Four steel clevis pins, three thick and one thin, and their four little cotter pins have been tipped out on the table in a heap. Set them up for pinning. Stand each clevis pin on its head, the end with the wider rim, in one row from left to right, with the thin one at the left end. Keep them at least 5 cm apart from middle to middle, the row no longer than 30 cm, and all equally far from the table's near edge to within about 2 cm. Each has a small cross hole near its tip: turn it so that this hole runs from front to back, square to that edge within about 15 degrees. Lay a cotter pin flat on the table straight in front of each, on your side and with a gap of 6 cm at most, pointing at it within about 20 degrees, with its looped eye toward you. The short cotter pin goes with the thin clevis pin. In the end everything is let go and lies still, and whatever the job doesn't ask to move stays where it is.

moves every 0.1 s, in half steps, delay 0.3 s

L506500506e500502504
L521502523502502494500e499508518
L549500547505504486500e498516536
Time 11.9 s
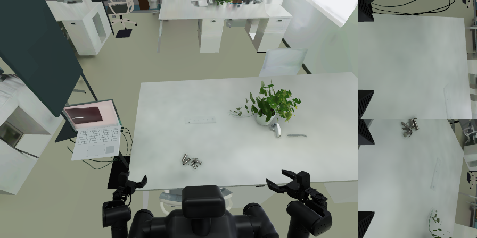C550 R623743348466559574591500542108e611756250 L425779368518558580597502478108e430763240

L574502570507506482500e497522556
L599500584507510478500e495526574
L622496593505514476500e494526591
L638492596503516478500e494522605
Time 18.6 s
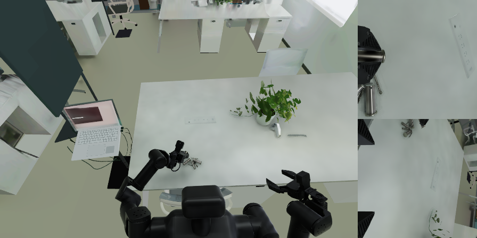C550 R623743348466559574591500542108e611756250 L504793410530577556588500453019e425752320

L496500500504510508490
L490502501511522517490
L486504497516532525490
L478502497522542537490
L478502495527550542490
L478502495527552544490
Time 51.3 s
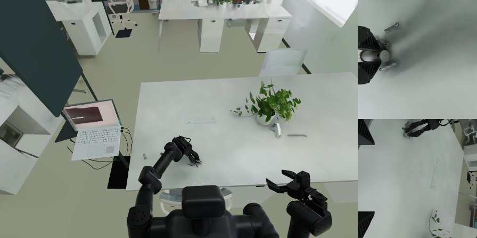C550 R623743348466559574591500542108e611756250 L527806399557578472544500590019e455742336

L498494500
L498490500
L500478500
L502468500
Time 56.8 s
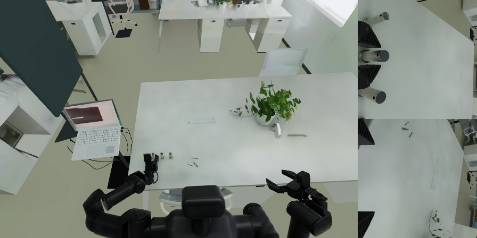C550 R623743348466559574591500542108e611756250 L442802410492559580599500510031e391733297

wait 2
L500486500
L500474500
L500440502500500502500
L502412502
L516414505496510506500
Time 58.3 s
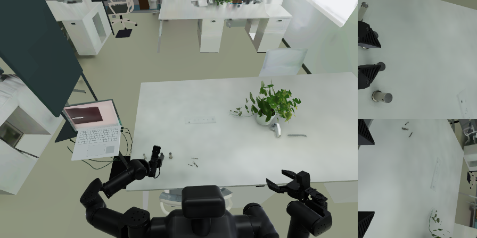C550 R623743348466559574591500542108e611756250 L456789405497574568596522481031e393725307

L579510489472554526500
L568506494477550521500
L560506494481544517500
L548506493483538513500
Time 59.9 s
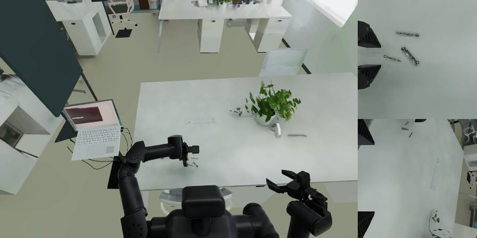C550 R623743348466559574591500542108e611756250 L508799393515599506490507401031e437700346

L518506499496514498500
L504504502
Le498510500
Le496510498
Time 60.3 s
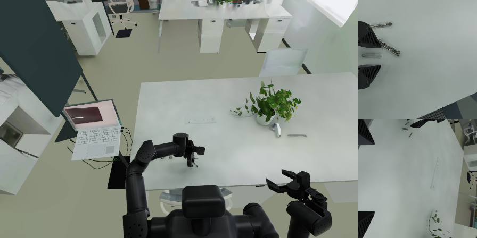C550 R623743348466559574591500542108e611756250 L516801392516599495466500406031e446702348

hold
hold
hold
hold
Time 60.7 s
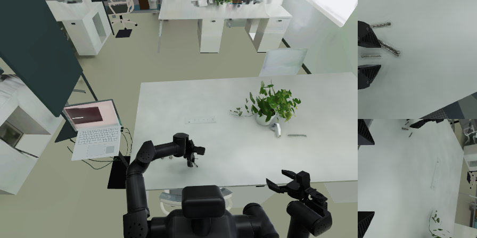C550 R623743348466559574591500542108e611756250 L516802392516599494465500406031e446703348

L500506500500498500487
L498514500500498500487
L498524498500498500490
L500528500
L498524500
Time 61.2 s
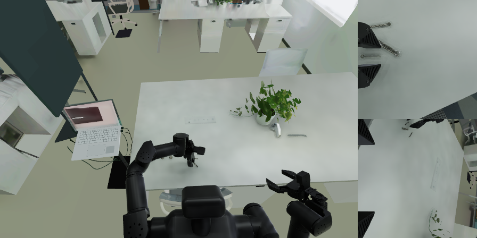C550 R623743348466559574591500542108e611756250 L516802392516599494466500406025e446704348

L498518500
L498512500500500500495e498522498
L500510498500502500495e498522498
L504506496498500498493
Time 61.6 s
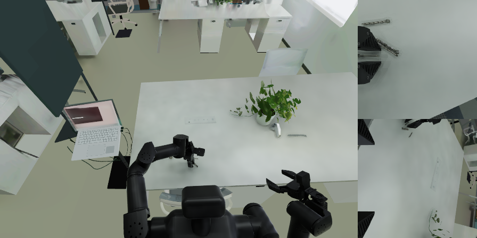C550 R623743348466559574591500542108e611756250 L516806392516598494467500406019e447707348

L502504500
hold
hold
hold
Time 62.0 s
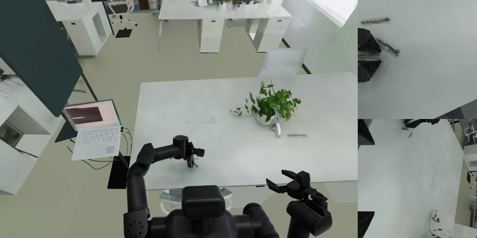C550 R623743348466559574591500542108e611756250 L516808392516598494466500406013e446709348

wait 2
L502504500
L500504500500500500489
L500502498500500500489
L500502498500500500494
hold
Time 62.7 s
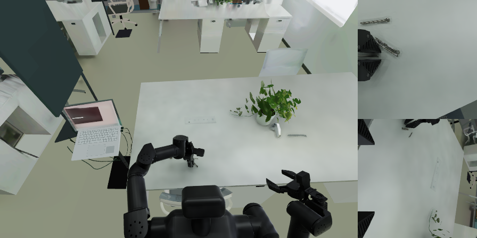C550 R623743348466559574591500542108e611756250 L516808392517598494466500406009e446709348

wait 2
L498496500
L498492500
L498478500
L498466502
L500462504
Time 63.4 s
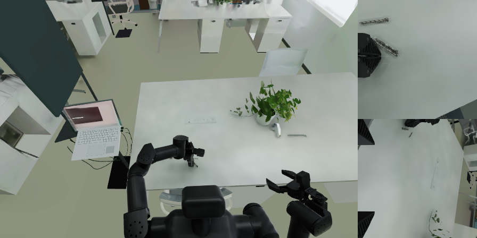C550 R623743348466559574591500542108e611756250 L516808392517598494466500406002e446709348

L502464504
L502472502e492498498
L502478504e492504498
L504490500
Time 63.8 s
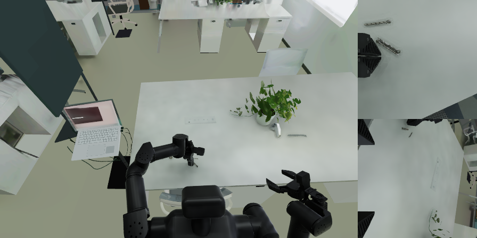C550 R623743348466559574591500542108e611756250 L515804392516598494466500406002e445707348

L502496500
hold
L500496502
L500496502
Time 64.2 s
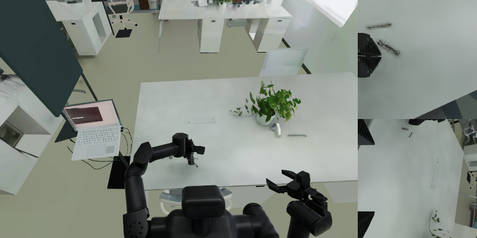C550 R623743348466559574591500542108e611756250 L516800392517598494466500406002e444706347

L500496502
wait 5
L492500500500494502499
L484500501500490506499
L464500502499478510499
L446500501499466512499
L424500505501454516499
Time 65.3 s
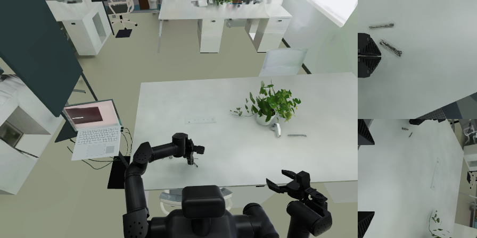C550 R623743348466559574591500542108e611756250 L514800392515599495469500405002e443706347

L414498503503448520499
L410498503505444520499
L410500501507442520499
L416502499507446516499
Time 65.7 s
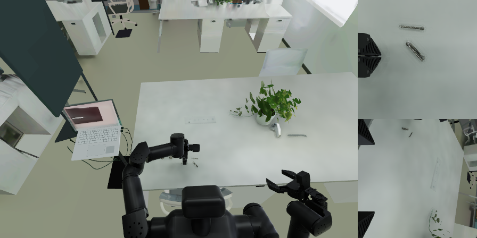C550 R623743348466559574591500542108e611756250 L501800393506600498497498400002e439705347

L426502497507452514499
L446502497505464510499
L468504496502476504499
L464498506506478506499
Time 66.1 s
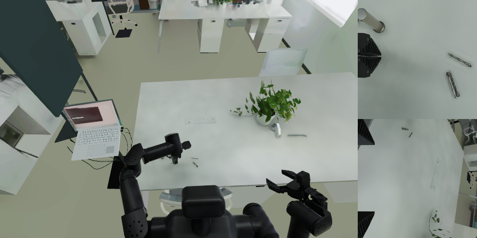C550 R623743348466559574591500542108e611756250 L481800395491599504537507407002e435708345

L456500507506476508499
L454500507506476508499
L454502505506476508499
L456502503506476508499
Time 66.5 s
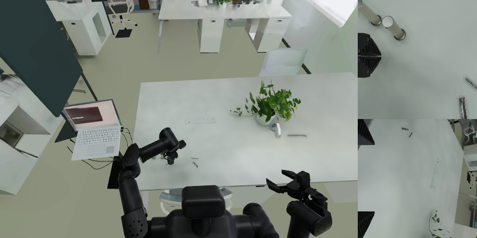C550 R623743348466559574591500542108e611756250 L474800394485599505553512416002e433708345

L458502501506476506499
L456504501508474506499e475488491
L452504503510470507499e473478492
L428502506513464513499
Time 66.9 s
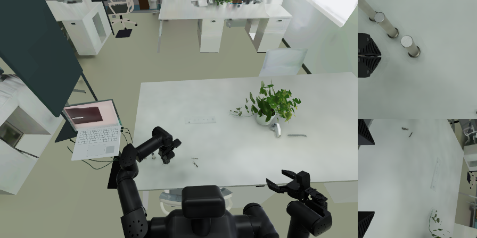C550 R623743348466559574591500542108e611756250 L465800395479597508566520427002e430708344

L418502503517458513499
L404504502521450515499
L400506500525446515499
L404506500527450512499
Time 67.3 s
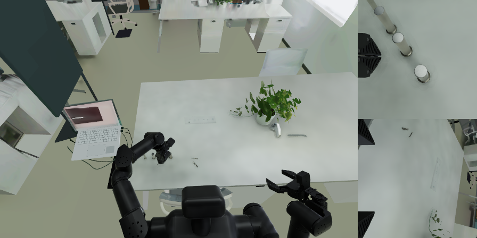C550 R623743348466559574591500542108e611756250 L454799396472595510580530448002e423706341

L413510493525454511499
L441522492516466507499
L465534492510480503499e485506487
L486536495506492502499e498500498
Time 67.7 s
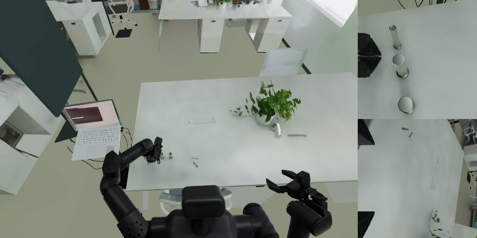C550 R623743348466559574591500542108e611756250 L433799398457589516589545488002e410707333

L492530494
L498520496
L500516496
L498512498
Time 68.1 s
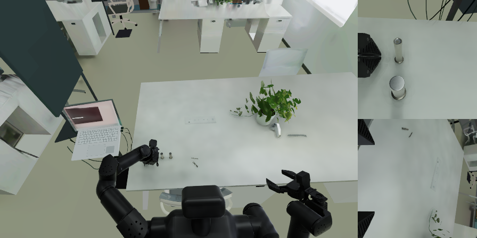C550 R623743348466559574591500542108e611756250 L427805398453587517588547503002e406709330

L500508498
L500506496498500500514
L500506496498500500507e506488506
L500506496498500500508e506486508
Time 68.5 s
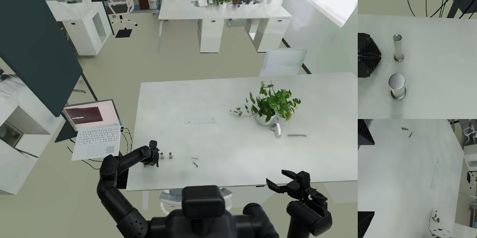C550 R623743348466559574591500542108e611756250 L427807398453587517588547503002e407709330

hold
hold
hold
hold
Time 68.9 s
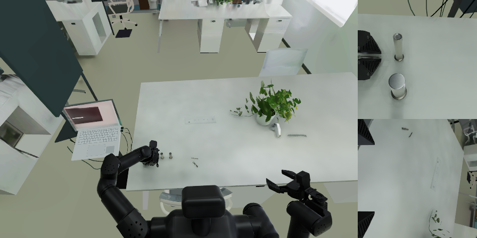C550 R623743348466559574591500542108e611756250 L426807398453587516588547502009e407708331

hold
hold
hold
hold
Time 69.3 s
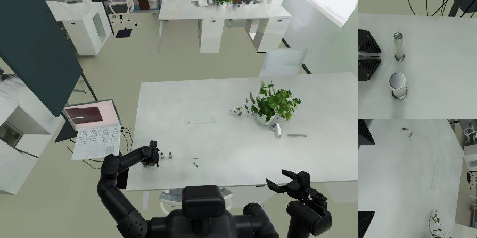C550 R623743348466559574591500542108e611756250 L427807397453587516588547502011e407708331

L500486500
L500474500
L512462503496506498500
L530456506492514494500
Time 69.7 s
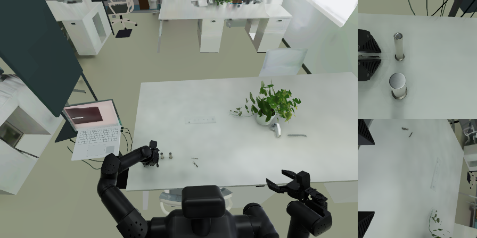C550 R623743348466559574591500542108e611756250 L427807397453587516588547502011e407708331

L561454514485528489507
L583460515479540485507
L595462518479546483508
L595466520479548483505
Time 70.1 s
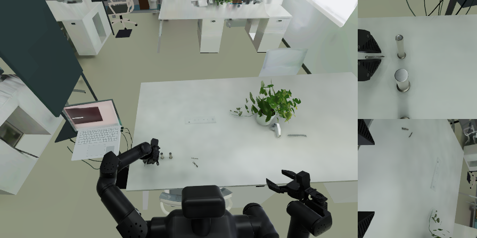C550 R623743348466559574591500542108e611756250 L432801397457589514590544492012e409703333

L585472519483542485506
L577478515487536487505
L565486510489532487506
L560492506489528487500e541480516
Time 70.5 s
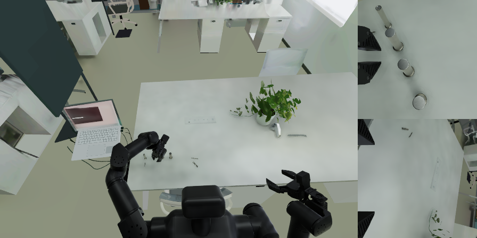C550 R623743348466559574591500542108e611756250 L451794399473596510585528456020e421699340

L553494507491524489506e535472510
L543492509496526494500
L542496505496526492500
L550498505495526490500
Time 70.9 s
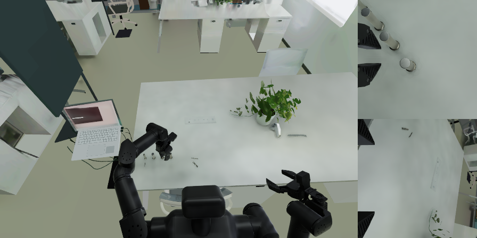C550 R623743348466559574591500542108e611756250 L465792401486599507575515436026e431696344

L557500507495530488500
L564502506495534486500e530478504
L579506507495544482500e530486506
L583510513497550482500
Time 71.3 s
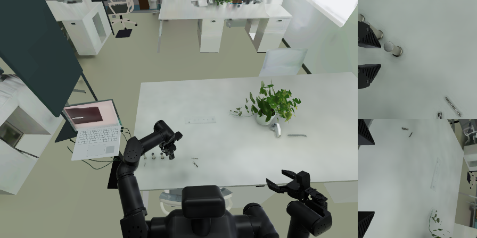C550 R623743348466559574591500542108e611756250 L476791402494600505562507422029e436693346

L595518508497552478500
L599526508499554476500
L593532508503552476500
L593534508505548476500
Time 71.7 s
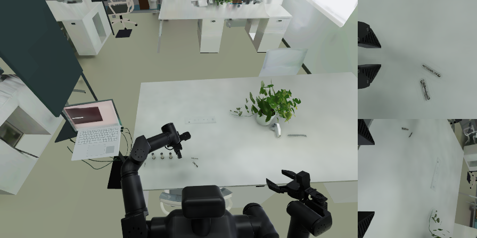C550 R623743348466559574591500542108e611756250 L494792404510599501533498406029e443692347

L577534507503538480500
L563532508503532484500e534566500
L537524508503520490500e520554497
L528514502501510490500
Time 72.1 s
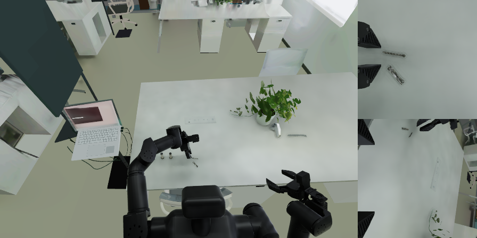C550 R623743348466559574591500542108e611756250 L515797406527596496495497400029e450700348

L514504501502504496500
L504502502
hold
hold
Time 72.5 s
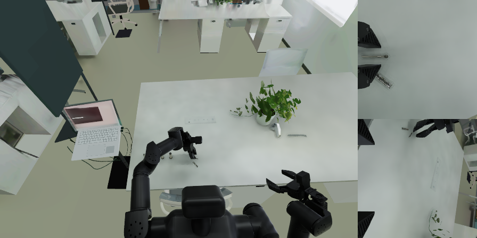C550 R623743348466559574591500542108e611756250 L522801407533594494481500402029e455709348

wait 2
L498510500500498500489
L494522498500498500489
L494528498500498500491
L496530500
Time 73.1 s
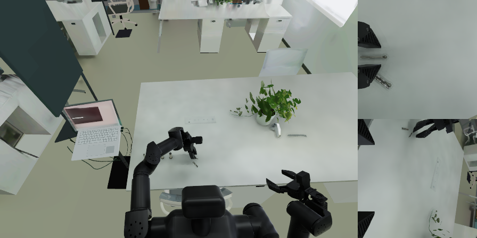C550 R623743348466559574591500542108e611756250 L522801407533594494481500402029e455709348

L496524500500500500495
L498518498498500500495
L498512500500500500493
L498510498500500500495e496518496
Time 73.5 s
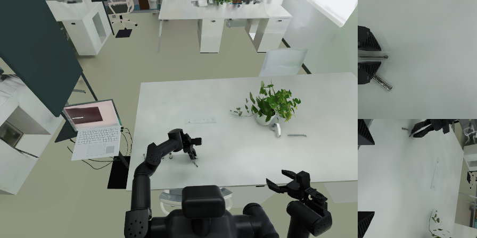C550 R623743348466559574591500542108e611756250 L522805407534594494482500402019e455712348

L498508498500500500494e496518496
L504502498
L502504498500500500489
L498504498500500502492
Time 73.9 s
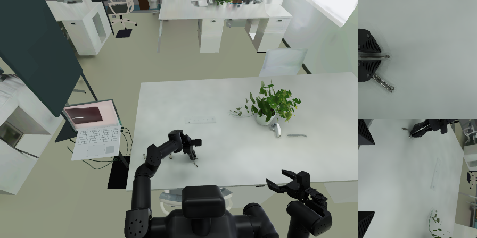C550 R623743348466559574591500542108e611756250 L521808407533594494482501402013e456714347

hold
hold
hold
hold
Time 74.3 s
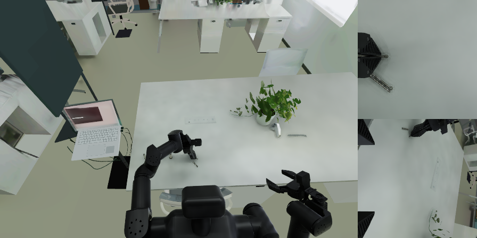C550 R623743348466559574591500542108e611756250 L522808407534594494482500402003e455715347

L498496500
L498492500
L500478500
L500466502
L500460504
L502462502e484490501
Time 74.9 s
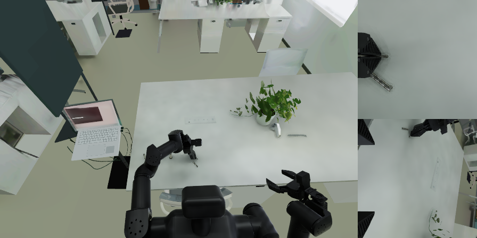C550 R623743348466559574591500542108e611756250 L522807407533594494482500402003e455714347

L502470502e486498501
L508480500
L504490500
L502494502
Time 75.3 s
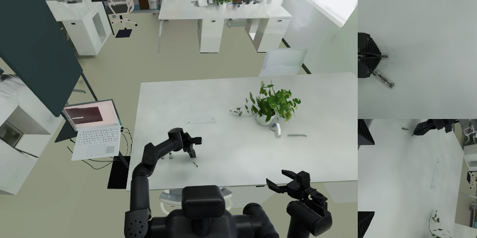C550 R623743348466559574591500542108e611756250 L521801407532594494482500402003e453712348

L500494502
L500494502
L502494504
L502494504
L502496502
hold
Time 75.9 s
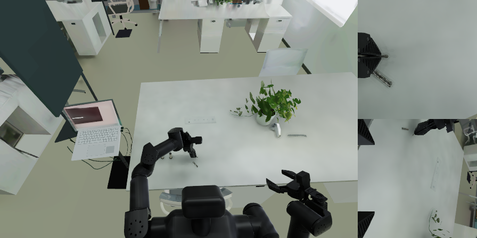C550 R623743348466559574591500542108e611756250 L521800407533594494482500402003e452712348

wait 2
L490498499502506502498
L480498495502512506498
L449502489507528514498
L431504484509542519498
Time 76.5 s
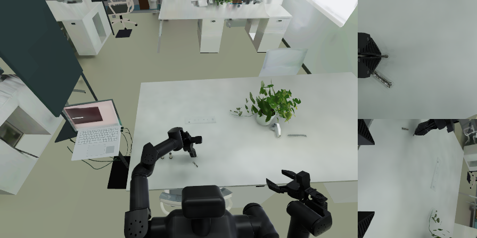C550 R623743348466559574591500542108e611756250 L522799407533594494481500402003e451711348

L407502480510554525498
L396500474510562529498
L390502475506564530498
L392502475500564530498e480494497
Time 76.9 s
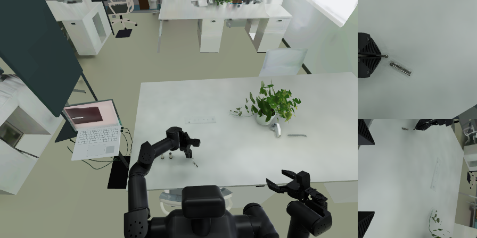C550 R623743348466559574591500542108e611756250 L511799404522597492458502409003e448708348

L394502478496562528498e488502499
L402502478493558524498
L402502478492556527498
L403500480490556527498
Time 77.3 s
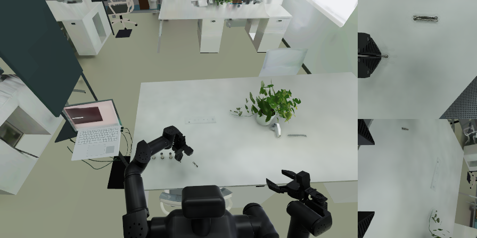C550 R623743348466559574591500542108e611756250 L489799399496600491421492439003e443704348

L417500483487550523498
L427502484487540519498
L449518489491528515498
L465532492493516510498
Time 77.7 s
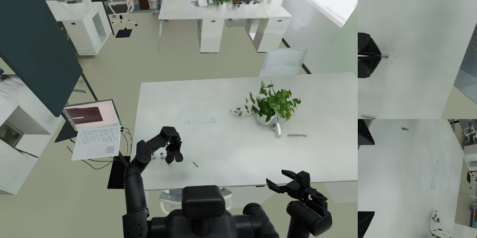C550 R623743348466559574591500542108e611756250 L470799394475596491406473477003e444705348

L486536493494508504498e512540497
L492532496e504536496
L504524496
L502514498
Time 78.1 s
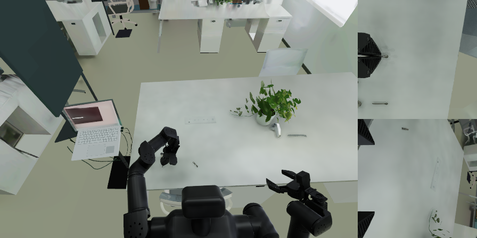C550 R623743348466559574591500542108e611756250 L462801393465593490406465496003e447707348

L502508498
L502506498
L500504498500500500514
L500504500500500500506
